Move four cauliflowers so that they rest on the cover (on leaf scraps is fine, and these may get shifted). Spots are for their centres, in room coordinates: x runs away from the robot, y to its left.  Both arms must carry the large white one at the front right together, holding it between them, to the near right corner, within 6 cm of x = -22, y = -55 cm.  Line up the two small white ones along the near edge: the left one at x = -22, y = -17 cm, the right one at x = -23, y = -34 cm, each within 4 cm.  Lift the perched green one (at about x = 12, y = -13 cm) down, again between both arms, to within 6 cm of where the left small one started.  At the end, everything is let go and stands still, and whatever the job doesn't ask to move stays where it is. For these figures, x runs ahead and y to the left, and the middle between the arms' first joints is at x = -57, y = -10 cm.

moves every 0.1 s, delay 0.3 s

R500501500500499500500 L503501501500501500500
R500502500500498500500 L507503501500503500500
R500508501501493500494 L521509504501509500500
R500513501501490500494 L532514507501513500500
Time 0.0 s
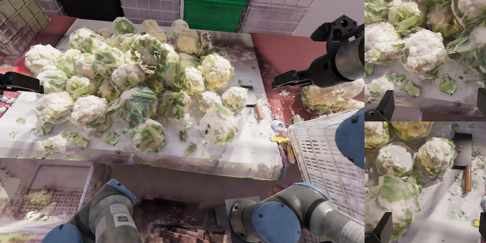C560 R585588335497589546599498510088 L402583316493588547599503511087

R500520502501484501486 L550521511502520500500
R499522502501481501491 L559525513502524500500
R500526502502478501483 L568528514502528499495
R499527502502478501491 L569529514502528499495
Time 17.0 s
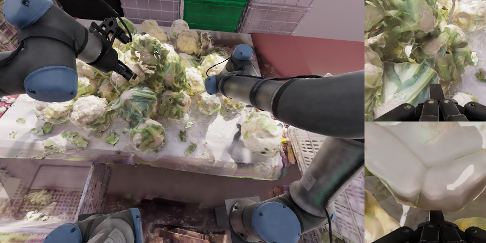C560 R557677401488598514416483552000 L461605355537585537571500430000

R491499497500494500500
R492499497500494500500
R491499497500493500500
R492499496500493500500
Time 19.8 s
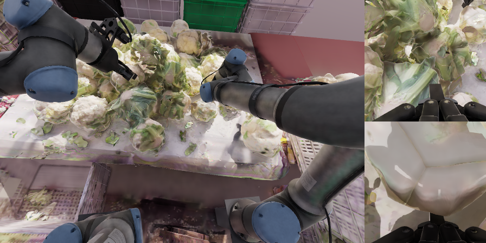C560 R546677390485598510406482528000 L461605355537585537571500430000

R511505504495510498531
R514507501493514498519
R515508497490518497525
R516508496490519497513
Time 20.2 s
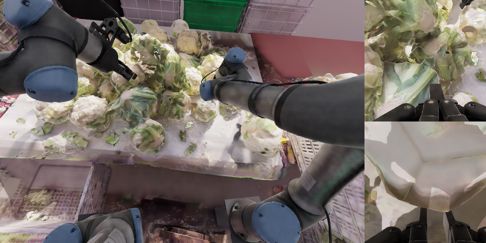C560 R548677392486599508407484533024 L461605355537585537571500430000

R515508493489520498522
R514509491490521499511
R510510490490519500519
R508511490491517501508
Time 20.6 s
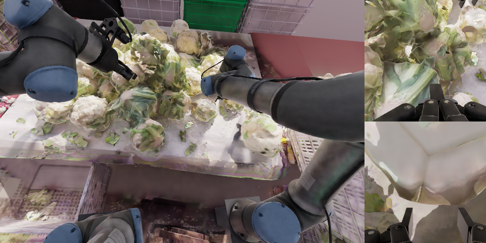C560 R553680390490600499417492555049 L461605355537585537571500430000

R504513492492511502509
R501515493493507503500
R496515494495502503500
R495513494497501503500
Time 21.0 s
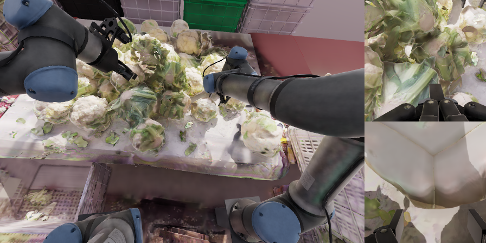C560 R556683386488599489430499572068 L461605355537585537571500430000

R493508494
R493505493
R491502493500497500500
R491499493500494500500
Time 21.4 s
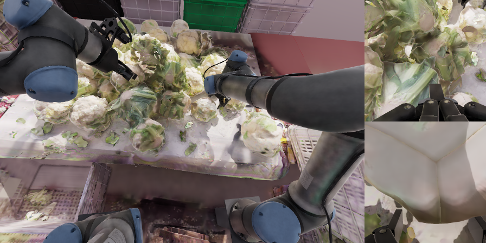C560 R554687384484598485432500573069 L461605355537585537571500430000

R488499490500491501500
R488499485500489500500
R485500477499488501500
R484499472498488502500
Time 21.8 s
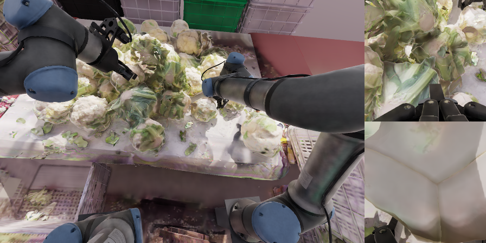C560 R551687381485597484428500569070 L461605355537585537571500430000

R482500465495489504500
R480500462494488504500
R480501460494490504500
R480500460495493503500
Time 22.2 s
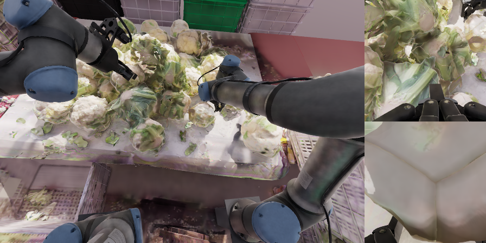C560 R545687371485597479418500558070 L461605355537585537571500430000

R483500460497502502500
R485499459498509501500
R487500459499520500500
R487499459500526500500
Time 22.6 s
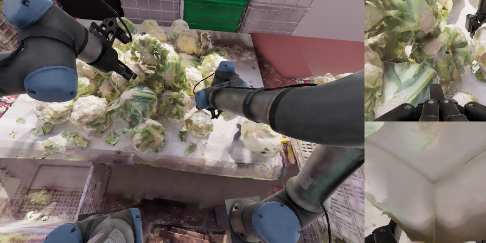C560 R538687357483594471414500550070 L461605355537585537571500430000

R485500460500532500500
R484499461501533501500
R483499468500531501500
R483499472500527500500
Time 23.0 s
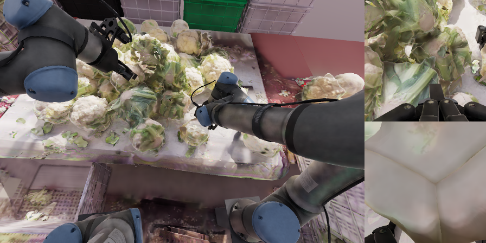C560 R533687342475594477432500573070 L461605355537585537571500430000

R485499481500520500500
R487500485501515500500
R492500493501509500500
R495500496500505500500
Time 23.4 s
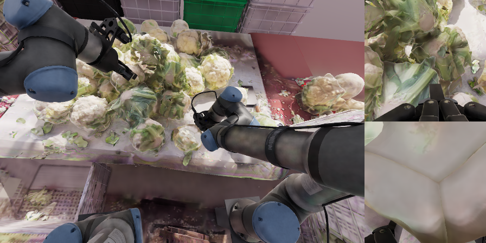C560 R528687331469594486462501592070 L461605355537585537571500430000

hold
hold
hold
hold
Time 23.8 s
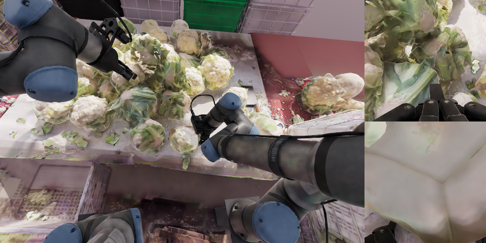C560 R526687328468594489469500595070 L461605355537585537571500430000

hold
hold
R501498501
R502497501
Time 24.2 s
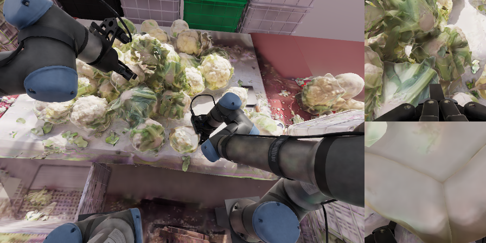C560 R526687329468594489469500595070 L461605355537585537571500430000

R507490502
R511485504
R515471505
R515462505
R514448505
R512442505
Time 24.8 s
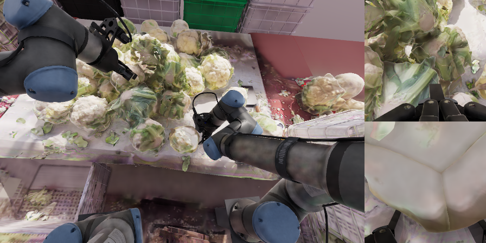C560 R529682330468594489469500595070 L461605355537585537571500430000

R515442510501499500500
R519448516500497500500
R530463531500493500500
R539474542500490500500
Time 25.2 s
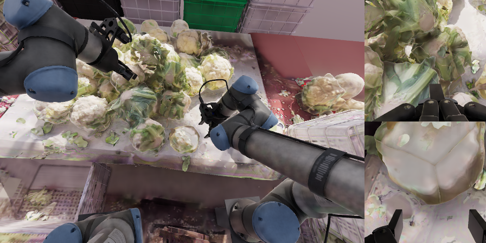C560 R533663331468594489469500595070 L461605355537585537571500430000

R549487553500488500500
R552492557500487500500
R554495560500486500500
R554496560500486499500
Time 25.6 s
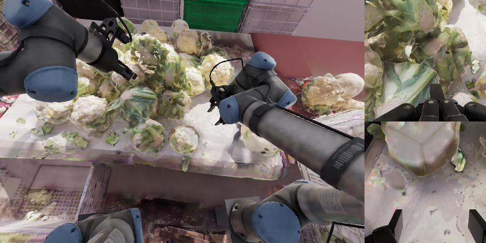C560 R546651345469594487459499591070 L461605355537585537571500430000

R554496559499486499500
R554496559499486499500
R554495559499486500500
R554495560500486500500
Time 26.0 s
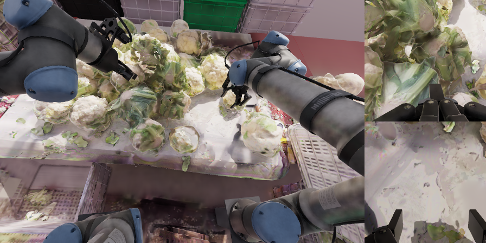C560 R565649367472594481444500583070 L461605355537585537571500430000

R553497559500487500500
R553498558500487500500
R549501555499490500500
R545504552499492500500
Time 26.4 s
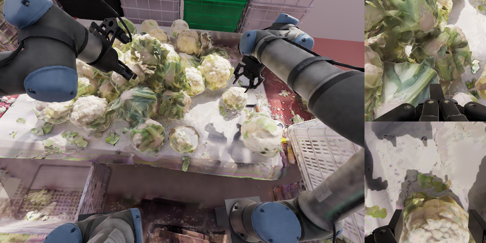C560 R584647389475594477430499572070 L461605355537585537571500430000

R534508541499496500500
R527509533
R516507519
R511505512
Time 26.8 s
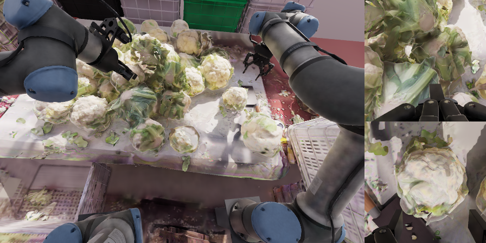C560 R600647408478594474423500564070 L461605355537585537571500430000

R504503503
R503503501
R501502499
R501502499
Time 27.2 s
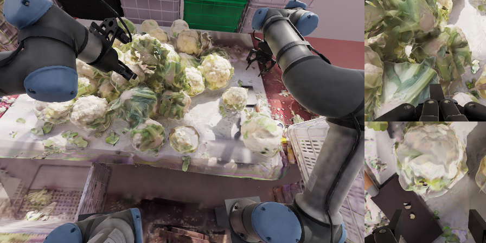C560 R604648413478594474423500564070 L461605355537585537571500430000

R501502500
R501502500
hold
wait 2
R500502500
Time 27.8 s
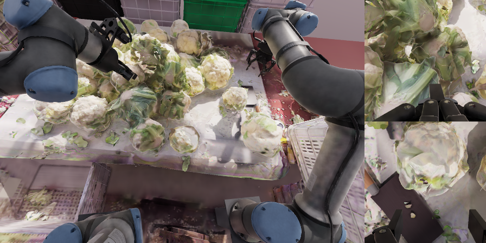C560 R604649413478594474423500564070 L461605355537585537571500430000

R500505500
R500516500
R500526500
R499536500
R499539500
R499540500
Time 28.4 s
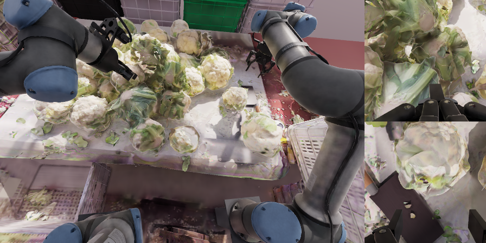C560 R604653413478594474423500564070 L461605355537585537571500430000

R498539500
R497534498
R496530497500499500500
R496524496
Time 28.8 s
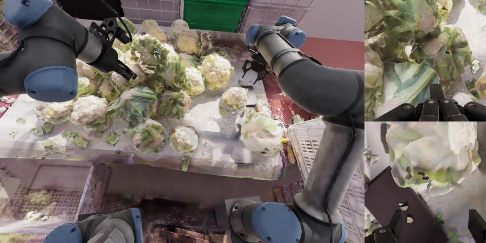C560 R604667413478594474423500564070 L461605355537585537571500430000

R495521496
R495519495
R495518495
R495518495
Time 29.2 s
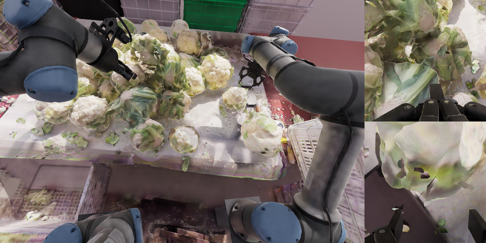C560 R603676412478594473422500563070 L461605355537585537571500430000

R494517495
R493514494
R493510493
R493505492
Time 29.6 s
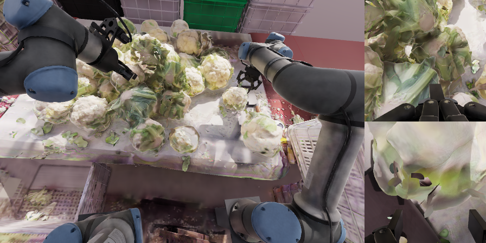C560 R601683410478594473422500563070 L461605355537585537571500430000

R492500493
R491498492
R490498491
R489498490500498500500
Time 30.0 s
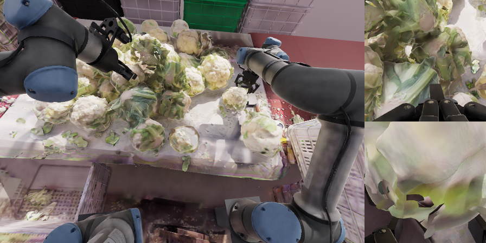C560 R599686407478594473422500563070 L461605355537585537571500430000

R489498490
R488498490501497500500
R488498489
R486498487501497500500
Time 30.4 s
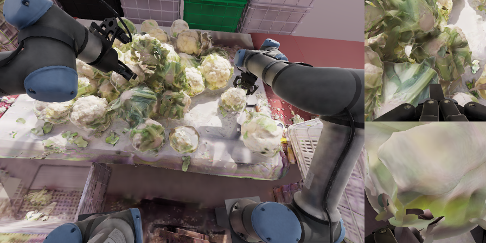C560 R597686404479594473422500562070 L461605355537585537571500430000

R485498485
R483498482500496500500
R481498480500496500500
R478498477500494500500
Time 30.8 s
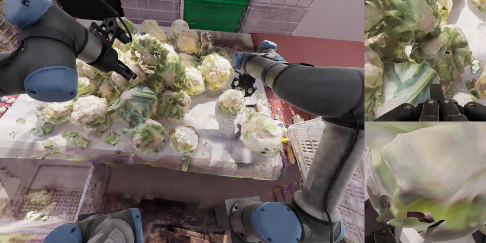C560 R592686399480594473420500559070 L461605355537585537571500430000

R476498474500494500500
R475498470500493500500
R474498468500492501500
R474498466501491501500
